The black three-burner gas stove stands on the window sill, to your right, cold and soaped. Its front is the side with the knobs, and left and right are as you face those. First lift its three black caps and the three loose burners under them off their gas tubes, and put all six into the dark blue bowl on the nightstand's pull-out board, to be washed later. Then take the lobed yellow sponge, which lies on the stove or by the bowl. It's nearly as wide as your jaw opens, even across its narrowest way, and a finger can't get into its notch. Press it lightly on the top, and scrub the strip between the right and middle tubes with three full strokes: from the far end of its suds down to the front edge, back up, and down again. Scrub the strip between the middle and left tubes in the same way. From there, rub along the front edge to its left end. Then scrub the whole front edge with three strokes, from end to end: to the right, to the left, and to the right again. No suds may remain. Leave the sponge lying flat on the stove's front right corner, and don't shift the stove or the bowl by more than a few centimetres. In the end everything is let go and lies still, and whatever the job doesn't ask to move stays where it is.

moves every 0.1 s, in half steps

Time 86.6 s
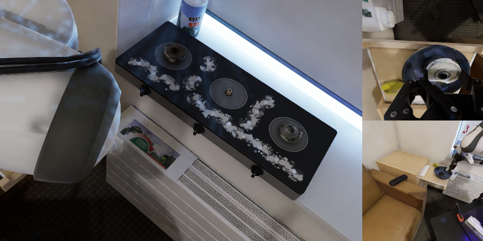C554 R442705374480597511442498418066e470555294

R502506533507506501490
R505504534506506499490
R505504534504506500490
R505502534504506500490
R503502530504506500490
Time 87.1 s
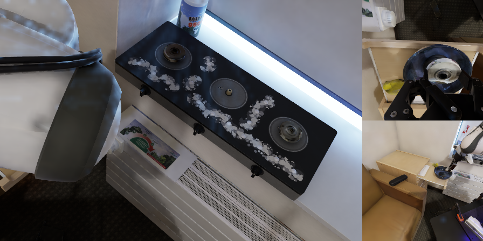C554 R443705376481597513441499419066e470556294

R501502527
R498504517
R499502510
hold
hold
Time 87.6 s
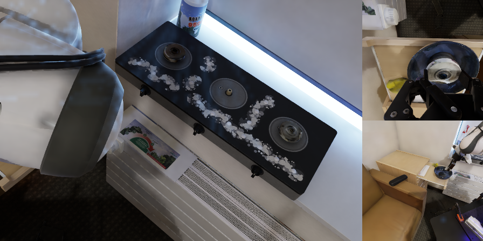C554 R443706379481597515440500420066e470557296

R503498496
R502498495
R502498495
R502498495
R502498495
R502498495
R502498495
R502498495
R502498495
R502498495
R500498496
R501498497
R502496499
R502496499
R502496499
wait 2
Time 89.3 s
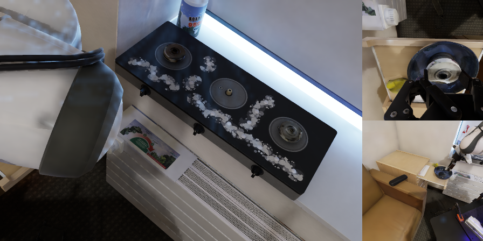C554 R443705379481597515440500420066e470557296

hold
hold
R500518500
R500536500
R500552500
R496564505
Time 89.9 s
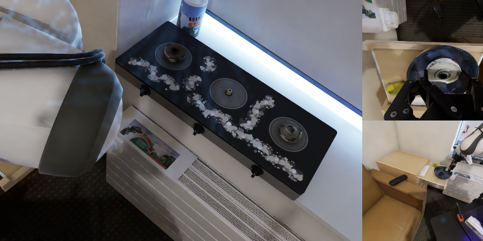C554 R444708377482597514440500420066e470558297

R489566509
R487564514
R487548518
R489534522
R492524523
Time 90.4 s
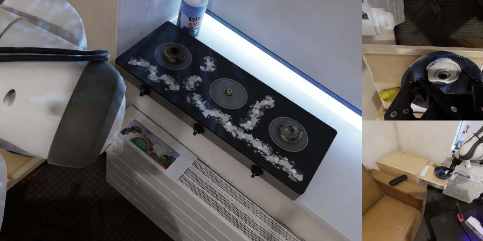C554 R443715376481597513440500420066e470562301

R494518522
R495516519501502502514
R495512512501500502512
R497508506501500502512
R500502500500500500505
